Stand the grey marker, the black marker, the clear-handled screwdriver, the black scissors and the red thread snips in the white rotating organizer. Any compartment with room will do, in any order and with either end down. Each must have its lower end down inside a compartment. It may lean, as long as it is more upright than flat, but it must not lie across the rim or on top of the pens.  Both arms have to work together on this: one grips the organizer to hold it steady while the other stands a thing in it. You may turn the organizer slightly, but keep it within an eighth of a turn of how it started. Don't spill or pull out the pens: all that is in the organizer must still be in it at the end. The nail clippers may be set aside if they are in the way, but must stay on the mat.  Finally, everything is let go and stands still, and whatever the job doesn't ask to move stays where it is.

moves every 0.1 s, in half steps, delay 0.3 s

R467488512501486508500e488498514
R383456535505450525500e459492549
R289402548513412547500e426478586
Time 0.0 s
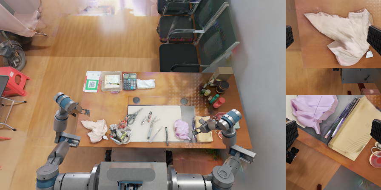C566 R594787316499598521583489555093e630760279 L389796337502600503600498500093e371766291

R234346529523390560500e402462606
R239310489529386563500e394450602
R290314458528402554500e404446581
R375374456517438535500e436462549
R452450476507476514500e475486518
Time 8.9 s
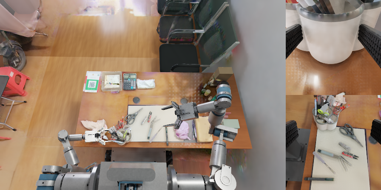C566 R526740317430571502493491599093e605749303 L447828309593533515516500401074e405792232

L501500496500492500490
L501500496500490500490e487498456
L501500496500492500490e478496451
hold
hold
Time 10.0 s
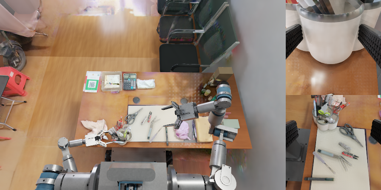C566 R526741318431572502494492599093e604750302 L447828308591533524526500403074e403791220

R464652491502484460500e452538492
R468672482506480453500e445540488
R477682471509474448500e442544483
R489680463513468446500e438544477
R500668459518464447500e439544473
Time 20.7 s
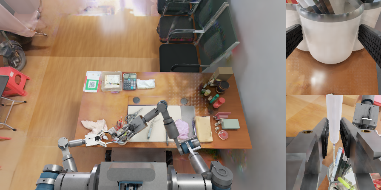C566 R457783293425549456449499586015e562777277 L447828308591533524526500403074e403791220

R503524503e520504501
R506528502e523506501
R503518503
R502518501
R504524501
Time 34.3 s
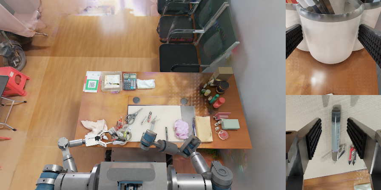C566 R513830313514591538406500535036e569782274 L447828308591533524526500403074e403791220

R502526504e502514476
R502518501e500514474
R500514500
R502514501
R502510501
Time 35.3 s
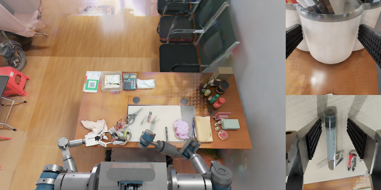C566 R513837315515591539407501536024e569784270 L447828308591533524526500403074e403791220

R500500500498500499487
R500500500500500500487
R497456500500500503490
R497412500
R486412504493504515490
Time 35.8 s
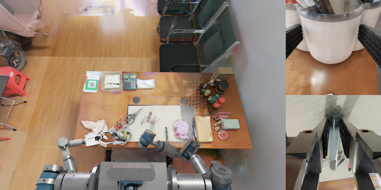C566 R512837315515591539407501536014e568784270 L447828308591533524526500403074e403791220

R475430505487508528490
R472450505484510531490
R473462504483510530490
R473466504483512530490
R473466504480512530490
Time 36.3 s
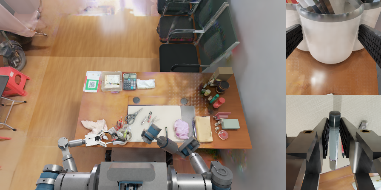C566 R508818316501595531409488541014e565781274 L447828308591533524526500403074e403791220

R473466504480510530490e503492513
R473466504480510527490e504490514
R474466507478510526490
R472464505477510528490
R473464504477510528490
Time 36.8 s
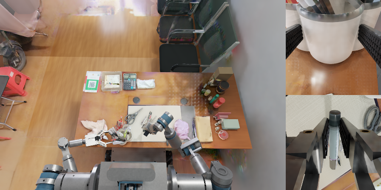C566 R501809317477596515419473553014e565780275 L447828308591533524526500403074e403791220

R473464504478508526490
R473466504477508525490
R472464503474508525490e502488517
R472464503472508524490e505486519
R472464505472508524490
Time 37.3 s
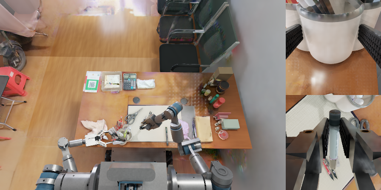C566 R495801318455589498432467566014e563777277 L447828308591533524526500403074e403791220

R472464505472508524490
R475464505474506522490
R473462504472506521490
R473462504469506521490e503486518
R472462503469504521490e507486519
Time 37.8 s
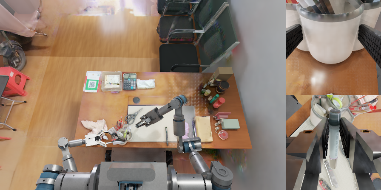C566 R488791320436575482444472578014e562774281 L447828308591533524526500403074e403791220

R475462505471502520490
R475462505471502520490
R473462504471502520490
R473462504469500518490
R473462504469500518490
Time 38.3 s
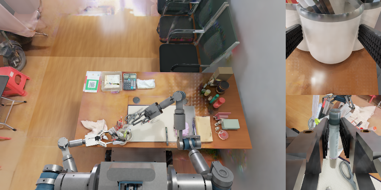C566 R480781321422552465452487587014e560770285 L447828308591533524526500403074e403791220

R483476502481500510490e505492512
R494492501495500503490e511500506
hold
hold
hold
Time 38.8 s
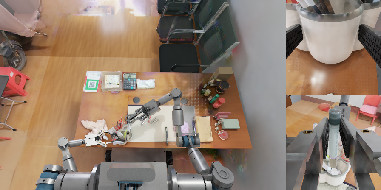C566 R475774321418537457453497588014e559767288 L447828308591533524526500403074e403791220

hold
R489502494
R479504488
R476504485
R475504487
R475502487
R476502485503498500490e502508494
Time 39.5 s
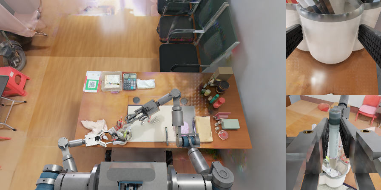C566 R472775320417537458454497589014e559768287 L447828308591533524526500403074e403791220

R474504484e507508495
R475504487
R476504488
R475504487
R476504485
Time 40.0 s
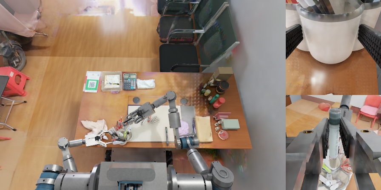C566 R466776317418538458453496588014e557769285 L447828308591533524526500403074e403791220

R476504485e505508494
R479512488e511510496
R482518490
R485522493
R491516495
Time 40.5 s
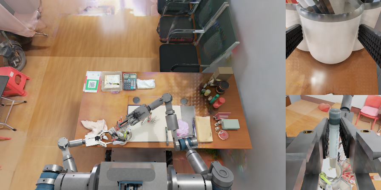C566 R459777313418538457453496588014e556770283 L447828308591533524526500403074e403791220

R497518497
R500524500e520508501
R502528501e524510502
R503520503
R502518501
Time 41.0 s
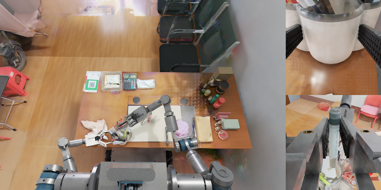C566 R457783311418538457453496588014e557772281 L447828308591533524526500403074e403791220

R502524501
R502528501
R502518501
R500518503
R501524506e517504504
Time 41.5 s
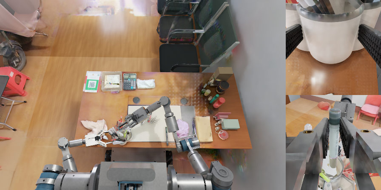C566 R458789312418538457453496588014e560773281 L447828308591533524526500403074e403791220

R500524503e517504504
R502522504
R500520503
R502518501
R502516501
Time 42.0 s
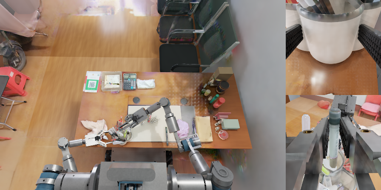C566 R458794313418538457453496588014e562774281 L447828308591533524526500403074e403791220

R502516501
R500514500
R500514500
R502512501
R502510501e513502503
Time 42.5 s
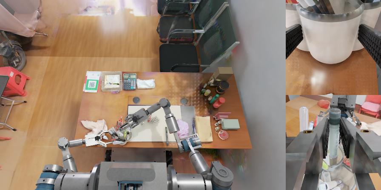C566 R458798313418538457453496588014e562774281 L447828308591533524526500403074e403791220

R500510500e513502503
R502506501
R500506500
R500508500
R500506500
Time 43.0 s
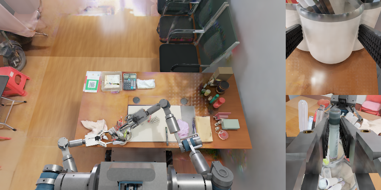C566 R458801313418538457453497588014e564775282 L447828308591533524526500403074e403791220

R502506501
R500506500
R500506500
R500504500
R500504500
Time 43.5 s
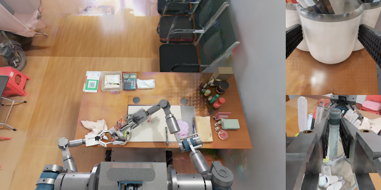C566 R458803313418538457453496588014e564775282 L447828308591533524526500403074e403791220

R500504500
R500504500
R502506501
R500506500e510502503
R500504500e512502502
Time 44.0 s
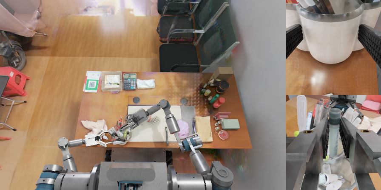C566 R458804314418538457453496588014e564775282 L447828308591533524526500403074e403791220

R502504501
hold
hold
hold
hold
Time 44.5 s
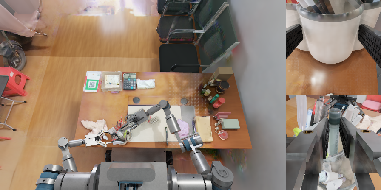C566 R459805313418538457453496588014e565775282 L447828308591533524526500403074e403791220

hold
R500500500502500501514
R500500500502500501510
R500500500500500500508
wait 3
R518484510
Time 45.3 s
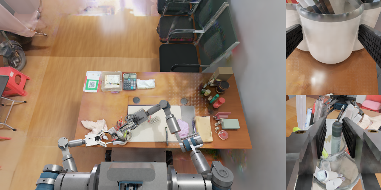C566 R459805314418538458453496588023e566775282 L447828308591533524526500403074e403791220

R537468521
R553460518507500495512
R558458509512500492512
R565458500519500487509
R570456491523500485500
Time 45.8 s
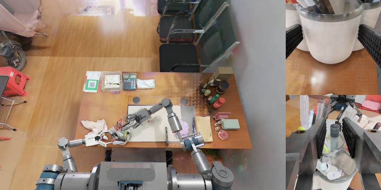C566 R465800316418540458453495588026e569775283 L447828308591533524526500403074e403791220

R571456489524500484500
R571456489523500482500
R541476495515500489500
R510494500
hold
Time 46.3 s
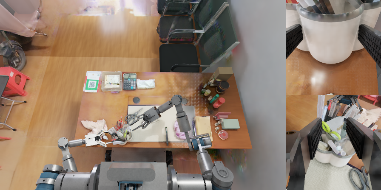C566 R483788314425557467451485586034e579775284 L447828308591533524526500403074e403791220

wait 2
R507508495504496498500e506500499
R526532488516490490500e517502498
R552562478532480477500e533502498
R577586470545470467500e547502497
R602600465550462461500e559500495
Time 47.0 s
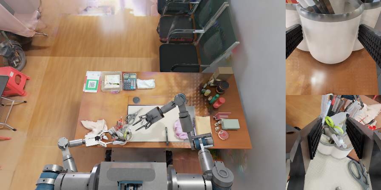C566 R486789313428563470448481583034e584775285 L447828308591533524526500403074e403791220

R626604461553454455500e569498492
R640600460552448453500e571496489
R647590461547446453500e573494488
R646576462540446455500e570492485
R634558463533450460500e562492484
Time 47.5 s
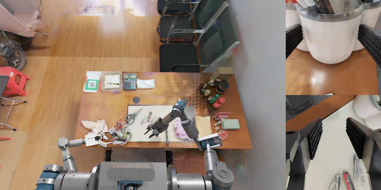C566 R518817302471595489411478539034e600775283 L447828308591533524526500403074e403791220

R613540467525456466500e554490485
R586526475516466474500e540492489
R551514485510482485500e525494492
R519506495504494495500e511498496
R506500499
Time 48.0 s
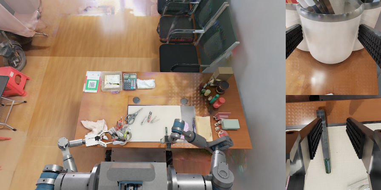C566 R546829294501600507400501499034e612773280 L447828308591533524526500403074e403791220

hold
hold
hold
R495512503507500504500
R491524505515502507500
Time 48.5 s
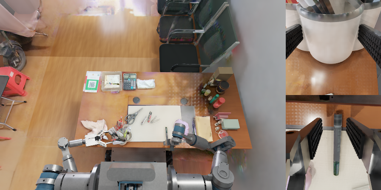C566 R549830293503600509400504496034e616773278 L447828308591533524526500403074e403791220

R495524503515502507500
R499524502507500504500
R500528500e506518468
R500518500e497518472
R500514500
R500514500
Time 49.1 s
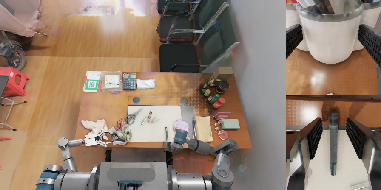C566 R547836294499598518400500496034e619774273 L447828308591533524526500403074e403791220

R500510500
R500506500
R500502500500500500467e494510485
R502500501500500500467e493510486
R500500500500502500479
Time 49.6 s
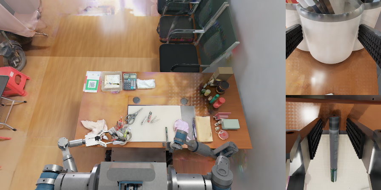C566 R547838294499598518400500497028e619777269 L447828308591533524526500403074e403791220

R500500500500500500491
R500500500500500500488
R500500500500500500488
R500500500500500500488
R497452500499502502490
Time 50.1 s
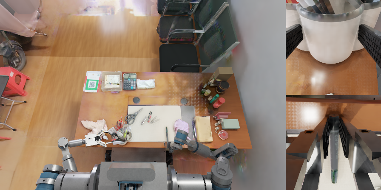C566 R548839295499598518400500497013e618778269 L447828308591533524526500403074e403791220

R494406501497502503490
R469410506493510515490
R448430506487520525490
R444446508484522526490
R442456507481520526490
R442460507481520526490
R444460505480522525490
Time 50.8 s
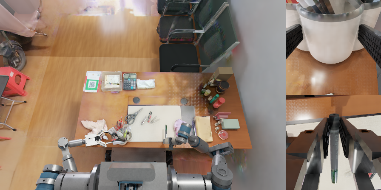C566 R540819296487599510402486510013e610778274 L447828308591533524526500403074e403791220

R444460505478522523490
R442458507478520523490
R442458507478520523490
R442458507475520524490
R441458505474518522490
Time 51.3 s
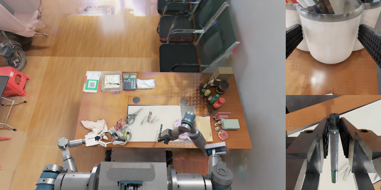C566 R525808298466594496411469534013e602779275 L447828308591533524526500403074e403791220

R444458505473518520490e453506503
R444458505472518518490
R444460505471518520490
R444458505471516520490
R442458507470514517490
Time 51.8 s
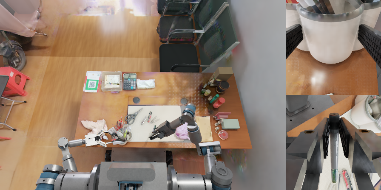C566 R510797299447583482426465558013e591780277 L447828308591533524526500403074e403791220

R442458507470514517490
R444458505468514517490
R442456507468512517490
R442456507467512514490
R445456506467510514490
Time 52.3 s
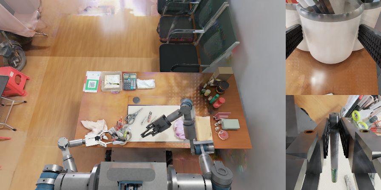C566 R494786301430564468443475578013e580780278 L447828308591533524526500403074e403791220

R445456506466508516490
R444458505464508515490
R444458505464508512490
R468474504481504507490
R492492501
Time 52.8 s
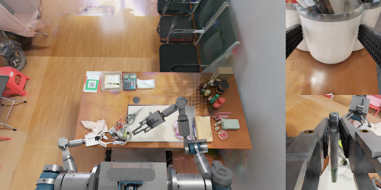C566 R481776303420544459452493587013e571778278 L447828308591533524526500403074e403791220

hold
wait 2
R488500495
R478502489
R477504486
R476502485
